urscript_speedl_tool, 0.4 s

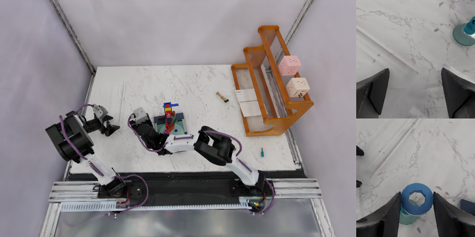R -210 862 485, -49 19 85, 87 -2 50, 42. L -350 904 501, 72 36 59, 63 1 -78, 69. Camera 953, -1 87 50, 100 1 0

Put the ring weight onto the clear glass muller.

speedl(in_tool([-0.013, 0.000, 0.003, 0.00, 0.00, 0.00]), a=5) # right
rq_move(255) # right
speedl(in_tool([0.000, 0.000, 0.000, 0.00, 0.00, -0.01]), a=5) # left
rq_move(48) # left
